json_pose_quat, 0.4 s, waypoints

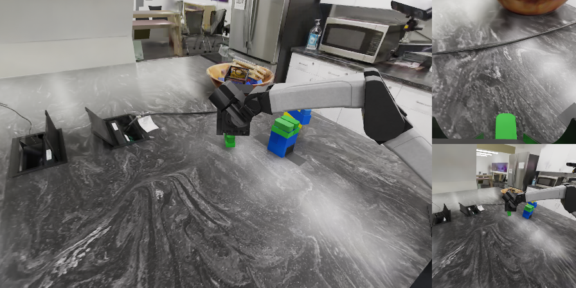R 607 -15 42, 52 -66 -54, -80 -60 -3, 53. Camera 298 563 454, 43 -69 -58, -83 -56 5
{"arm": {"position": [0.607, -0.015, 0.042], "rotation": [0.202, 0.783, -0.397, 0.434], "gripper": 0.053}}

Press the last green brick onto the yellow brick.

{"arm": {"position": [0.606, -0.018, 0.019], "rotation": [0.208, 0.795, -0.389, 0.416], "gripper": 0.054}}
